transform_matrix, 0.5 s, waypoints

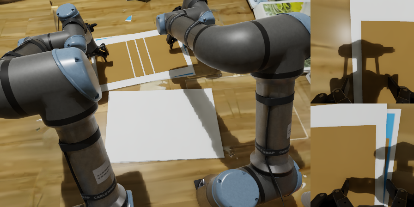R 719 -293 18, -1 12 -99, 5 -99 -12, 80. L 700 126 18, 1 -13 -99, 5 -99 13, 80. Camera 0 -7 852, 45 -11 -89, -21 -98 1
right matrix: 0.999 0.046 -0.011 0.719 0.047 -0.991 0.123 -0.293 -0.005 -0.123 -0.992 0.018; gripper: 0.080
left matrix: 0.999 0.049 0.008 0.700 0.050 -0.990 -0.135 0.126 0.002 0.135 -0.991 0.018; gripper: 0.080

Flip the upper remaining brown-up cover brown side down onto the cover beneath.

right matrix: 0.999 0.044 -0.010 0.719 0.045 -0.991 0.123 -0.294 -0.004 -0.124 -0.992 0.012
left matrix: 0.999 0.048 0.005 0.699 0.048 -0.990 -0.135 0.124 -0.002 0.135 -0.991 0.009
